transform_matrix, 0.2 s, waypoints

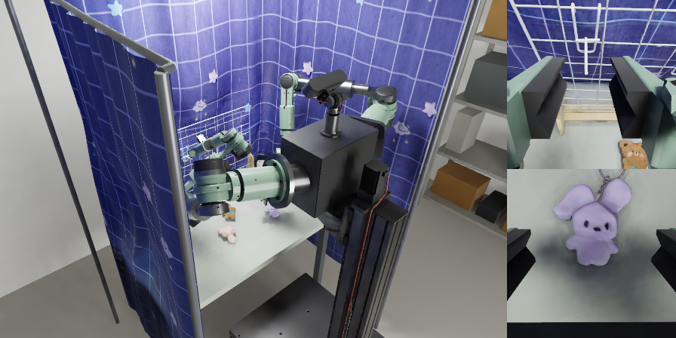R 350 -150 86, 19 -13 -97, -37 -93 6, 74. L 528 152 409, 79 -3 -61, -1 -100 2, 29. Camera -684 852 1265, 63 -53 -56, -65 -76 0
right matrix: 0.910 -0.368 0.189 0.350 -0.348 -0.928 -0.133 -0.150 0.224 0.055 -0.973 0.086; gripper: 0.074
left matrix: 0.612 -0.014 0.791 0.528 0.011 -1.000 -0.026 0.152 0.791 0.025 -0.611 0.409; gripper: 0.029

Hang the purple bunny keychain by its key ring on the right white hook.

right matrix: 0.912 -0.362 0.191 0.352 -0.340 -0.930 -0.139 -0.153 0.227 0.062 -0.972 0.075; gripper: 0.075
left matrix: 0.612 -0.007 0.791 0.530 0.013 -1.000 -0.019 0.154 0.791 0.022 -0.612 0.408; gripper: 0.030
